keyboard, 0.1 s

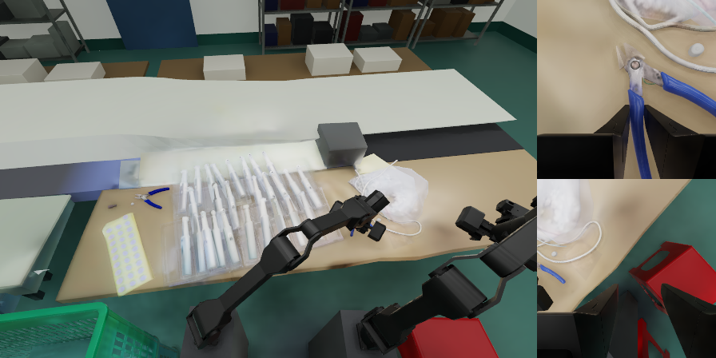R 582 627 301, 13 96 27, 77 8 -63, 40. L 335 827 478, 30 86 41, 81 0 -59, 11. Camera 843, 1 77 64, 100 -1 0

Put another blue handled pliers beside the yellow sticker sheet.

L> a2 r5 s1 x11
